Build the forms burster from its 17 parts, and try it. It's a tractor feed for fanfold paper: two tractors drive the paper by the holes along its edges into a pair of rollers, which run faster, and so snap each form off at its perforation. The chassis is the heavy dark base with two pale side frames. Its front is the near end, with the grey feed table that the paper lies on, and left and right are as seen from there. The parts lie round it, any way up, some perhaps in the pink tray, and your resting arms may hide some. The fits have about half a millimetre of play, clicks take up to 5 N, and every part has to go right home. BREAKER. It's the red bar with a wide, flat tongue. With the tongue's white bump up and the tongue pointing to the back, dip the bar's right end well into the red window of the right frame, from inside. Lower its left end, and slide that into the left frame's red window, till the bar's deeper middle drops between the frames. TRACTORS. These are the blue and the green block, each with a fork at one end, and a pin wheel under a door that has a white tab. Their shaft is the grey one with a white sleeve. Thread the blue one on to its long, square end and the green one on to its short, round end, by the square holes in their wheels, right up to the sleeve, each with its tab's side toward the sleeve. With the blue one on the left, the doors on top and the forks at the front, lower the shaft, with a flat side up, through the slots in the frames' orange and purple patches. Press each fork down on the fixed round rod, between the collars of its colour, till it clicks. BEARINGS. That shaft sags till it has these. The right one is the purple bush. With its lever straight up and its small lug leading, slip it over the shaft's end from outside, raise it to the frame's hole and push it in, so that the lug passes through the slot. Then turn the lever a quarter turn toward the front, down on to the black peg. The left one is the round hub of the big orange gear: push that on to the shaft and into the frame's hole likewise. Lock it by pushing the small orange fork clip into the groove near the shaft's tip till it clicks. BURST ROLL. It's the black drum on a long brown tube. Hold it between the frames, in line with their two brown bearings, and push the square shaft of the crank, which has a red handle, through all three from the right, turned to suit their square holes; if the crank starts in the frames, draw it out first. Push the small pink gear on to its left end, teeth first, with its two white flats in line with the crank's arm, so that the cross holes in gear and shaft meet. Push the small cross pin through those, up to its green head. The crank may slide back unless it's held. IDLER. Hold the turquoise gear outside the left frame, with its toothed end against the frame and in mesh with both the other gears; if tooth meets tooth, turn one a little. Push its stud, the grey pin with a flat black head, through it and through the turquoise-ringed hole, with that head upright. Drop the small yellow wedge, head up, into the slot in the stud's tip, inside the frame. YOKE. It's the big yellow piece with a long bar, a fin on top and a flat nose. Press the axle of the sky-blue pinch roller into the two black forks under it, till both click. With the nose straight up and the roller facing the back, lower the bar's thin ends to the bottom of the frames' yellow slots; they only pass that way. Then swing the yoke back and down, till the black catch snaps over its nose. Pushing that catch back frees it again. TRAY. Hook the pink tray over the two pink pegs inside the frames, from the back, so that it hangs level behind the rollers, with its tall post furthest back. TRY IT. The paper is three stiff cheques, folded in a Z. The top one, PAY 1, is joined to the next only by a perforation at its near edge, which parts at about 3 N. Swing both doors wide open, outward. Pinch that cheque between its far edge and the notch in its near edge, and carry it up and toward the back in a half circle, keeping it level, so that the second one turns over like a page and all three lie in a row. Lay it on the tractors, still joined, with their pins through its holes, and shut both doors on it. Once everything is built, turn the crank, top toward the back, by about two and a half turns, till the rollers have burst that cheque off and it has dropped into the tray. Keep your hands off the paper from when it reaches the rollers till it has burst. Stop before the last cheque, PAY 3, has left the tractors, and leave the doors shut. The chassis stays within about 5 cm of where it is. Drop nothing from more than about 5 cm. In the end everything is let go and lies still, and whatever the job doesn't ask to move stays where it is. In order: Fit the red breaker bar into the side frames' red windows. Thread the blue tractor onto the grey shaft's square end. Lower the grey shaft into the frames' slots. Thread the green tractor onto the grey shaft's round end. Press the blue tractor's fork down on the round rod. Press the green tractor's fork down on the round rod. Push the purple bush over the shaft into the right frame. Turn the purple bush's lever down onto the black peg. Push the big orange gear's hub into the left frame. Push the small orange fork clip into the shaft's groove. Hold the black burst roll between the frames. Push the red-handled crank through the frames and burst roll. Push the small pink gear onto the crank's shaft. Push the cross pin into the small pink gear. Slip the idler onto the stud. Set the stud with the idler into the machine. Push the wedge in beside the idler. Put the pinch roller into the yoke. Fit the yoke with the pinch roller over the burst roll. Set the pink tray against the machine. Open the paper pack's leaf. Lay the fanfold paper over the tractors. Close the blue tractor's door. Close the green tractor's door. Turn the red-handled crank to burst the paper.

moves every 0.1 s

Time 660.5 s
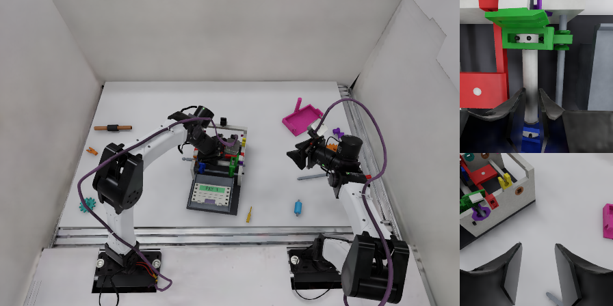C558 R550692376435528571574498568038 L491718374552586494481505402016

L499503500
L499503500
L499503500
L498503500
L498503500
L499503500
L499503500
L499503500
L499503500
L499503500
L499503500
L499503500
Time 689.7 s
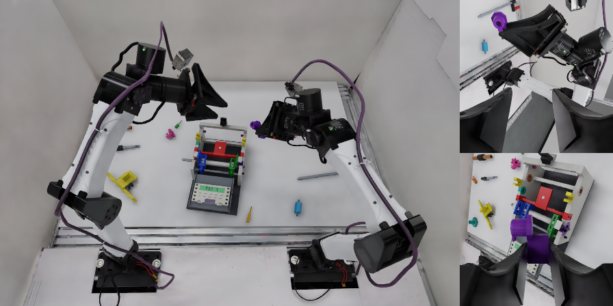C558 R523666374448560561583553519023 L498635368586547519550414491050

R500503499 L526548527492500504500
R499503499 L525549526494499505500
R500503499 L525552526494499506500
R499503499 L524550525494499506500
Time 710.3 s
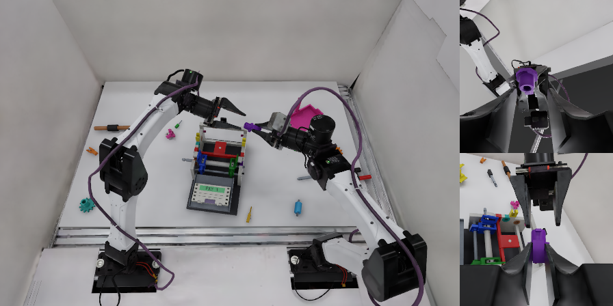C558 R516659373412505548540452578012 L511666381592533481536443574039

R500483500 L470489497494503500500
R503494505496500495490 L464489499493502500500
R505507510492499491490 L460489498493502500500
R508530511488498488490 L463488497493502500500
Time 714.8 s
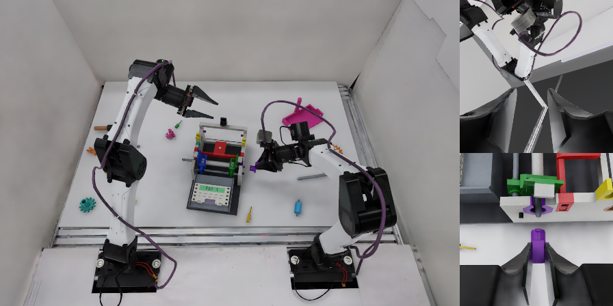C558 R521711370415550515517498599012 L491658384593532479536443574039

L499499496496501501500
L499499496496501501500
L499499496496501501500
L499499496496501501500
L499499496496501501500
L499499496496501501500
L499499496496501501500
L499499496496501501500
L499499496496501501500
L499499496496501501500
R497499501 L499499496496500501500
R495499501 L499499496496500501500
R492499502501500501490 L499499496496500501500
R491499503 L499499496496500501500
R491499505 L499500496496500501500
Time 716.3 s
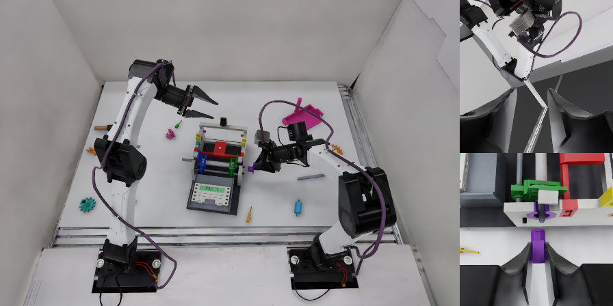C558 R519711370414550514516499599012 L491658384593532479536443574039

R491500505502500501490 L499500496497500501500
R494500506 L499500496497500501500
R497501506 L499500496497500501500
R499500506 L499500496497500501500
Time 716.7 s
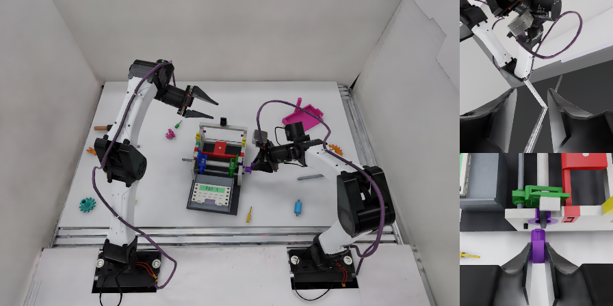C558 R517711370414549513515500599012 L491659384592532479536444574039

R500499506503501500490 L499499496497500501500
R500499506503501500490 L499499496497500500500
R500499505503501500490 L499498496
R500499504 L499498496
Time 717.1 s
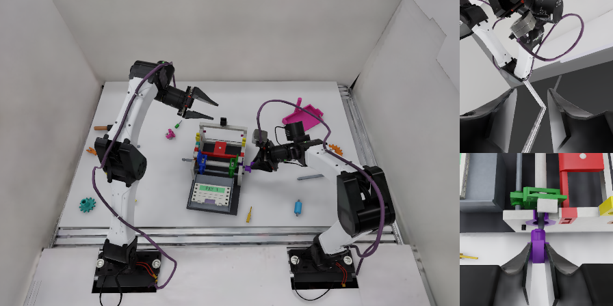C558 R517711370414549514516499599012 L491660384592532479536445575039

R500500503 L499495496
R501501502 L499495496
L499495496
L499495496
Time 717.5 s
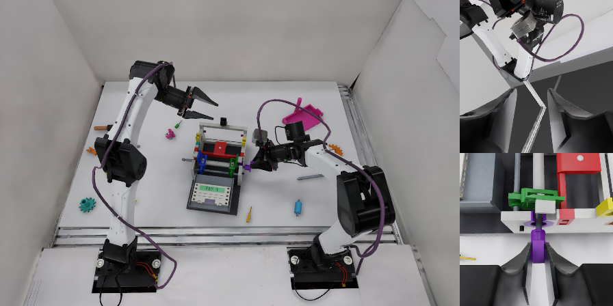C558 R517710371414548515516498599012 L491660384592532479536445575039

L499495496
L499496496
L500497497
L500498498
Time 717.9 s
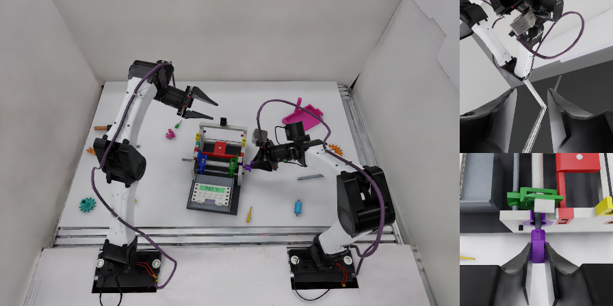C558 R517711371414549515516497599012 L491659384592532479536444575039

hold
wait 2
R499501499
hold
hold
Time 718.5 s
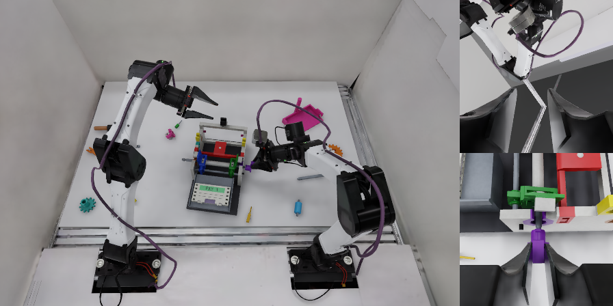C558 R517711371414549515516498599012 L491658384593531479536445575039

hold
R497499501
R497499501
R496499501
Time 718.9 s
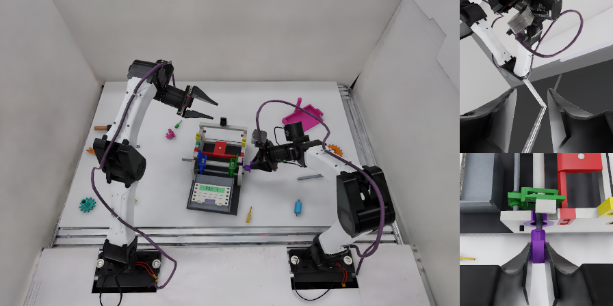C558 R517711371414549515516497599012 L491658384593531479536444575039

R496500502 L500502499
R496500502 L500503499
R496500502 L500503499
R497500501 L500503499
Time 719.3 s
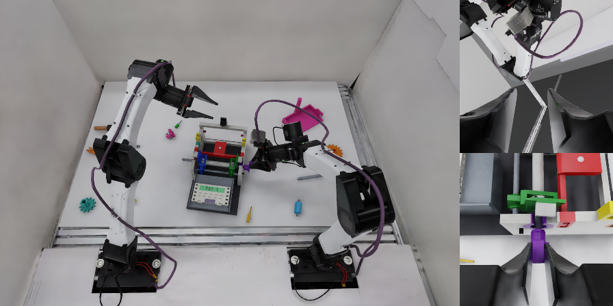C558 R516711371414549516516497599012 L491658384593531479536444575039

R498500501 L500503499
R498500501 L500503499
L500503499
L500503499
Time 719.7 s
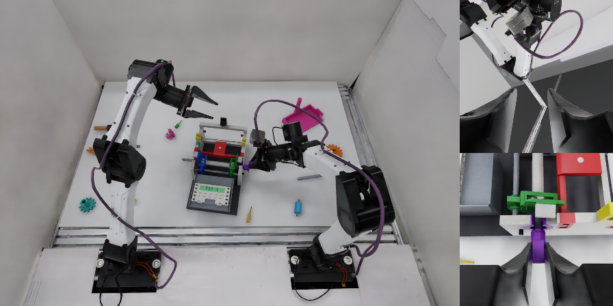C558 R515711371414549516516497599012 L491658384593531479536444575039

L500503499
L500502499
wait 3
R500498500500500499490
R499497500
R499495500499500498490
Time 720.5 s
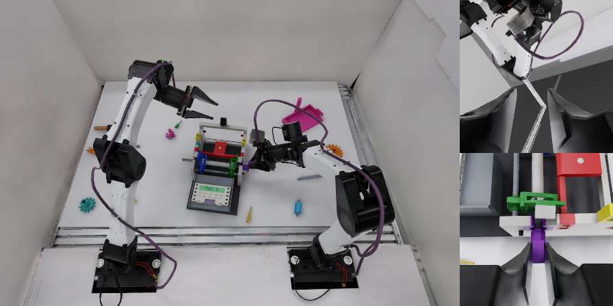C558 R515711371414549516516497599012 L491658384593531479536445575039

R499493500
R500493500
R500494499
R501494499
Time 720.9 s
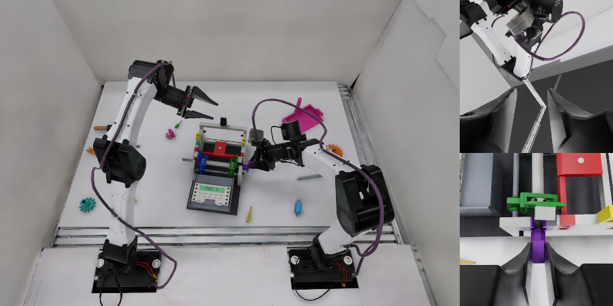C558 R515711371415550515517498599012 L491658384593531479536445575039

R501494500
R499494500
R499494500
R497494500
R497494500
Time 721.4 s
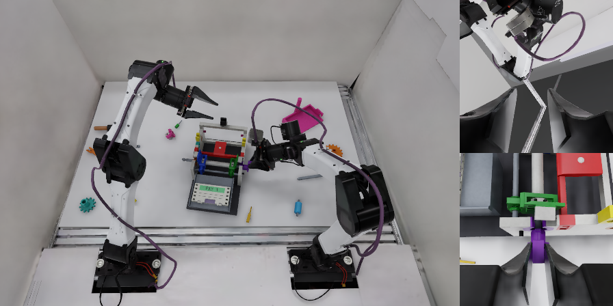C558 R515711371415551515517498599012 L491658384593531479536445575039

R496494500
R495494500
R494494500
R494494500
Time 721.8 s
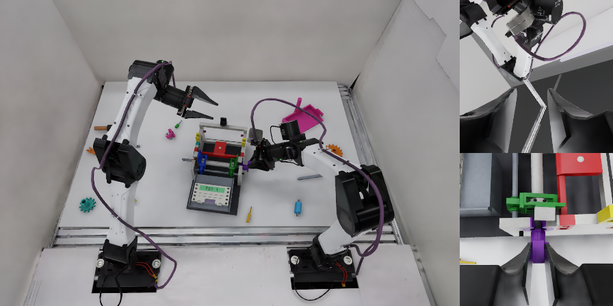C558 R515711371416552516518499598012 L491658384593531479536445575039

R494494500
R494494500
R494494500502498501490
R494494500502498501490
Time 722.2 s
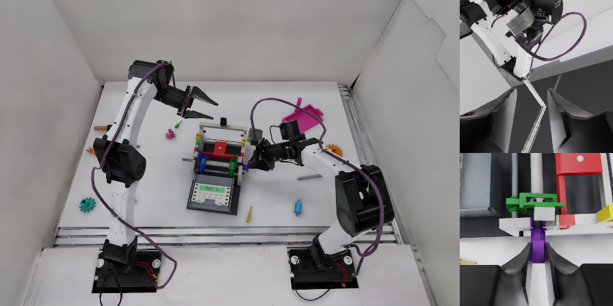C558 R515711371416552516518499598012 L491658384593531479536445575039

R494494500502498502490
R494494500502498502490
R494494500502498502490
R494494500502498502490
R496494500502498502490
R498493500502498502490
R500492500502498502490
R501492499502498502490
R501492499502498502490
R501492499502498502490
R501492499502498502490
R501492499502498502490
R501492499502498502490
R501492499502498502490
